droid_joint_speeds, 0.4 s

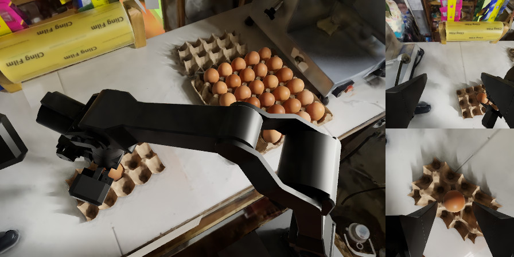R joints 42 114 90 -48 -1 -3, 333 72 88, 22 22 -95, 71 -71 -1, 57. L joints -2 70 75 -45 0 -1, 351 219 290, 76 -3 -65, -3 -100 1, 86. Camera 70 5 611, 43 -23 -87, -47 -88 1

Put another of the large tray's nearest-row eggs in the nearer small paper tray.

[0.00, -0.01, 0.07, -0.08, 0.00, 0.00, 0.34, 0.00, 0.00, 0.00, 0.00, 0.00, 0.00, 0.00]
